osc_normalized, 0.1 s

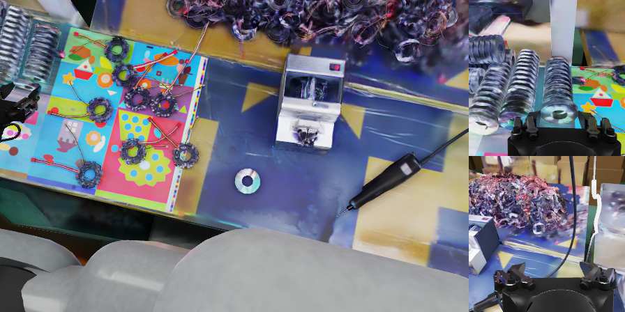R 297 -463 269, 78 28 -57, 34 -94 0, 89. L 349 563 66, 76 4 -65, 6 -100 0, 60. Camera 108 12 1133, 18 4 -98, 23 -97 0

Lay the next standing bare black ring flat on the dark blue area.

[0.000, 0.000, 0.000, 0.000, 0.000, 0.000, -1.00, -0.029, -0.065, 0.011, -0.035, 0.050, 0.036, -0.05]
